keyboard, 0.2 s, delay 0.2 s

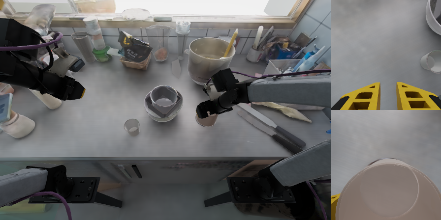R 211 506 392, -13 91 39, 94 -1 34, 85. L -285 329 333, 24 83 51, 90 0 -43, 12. Camera 568, 1 79 61, 100 -1 0

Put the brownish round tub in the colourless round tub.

R> a2 r19 s1 k1 e1 j5 x4 L> d4 r1 w1 l2 z31
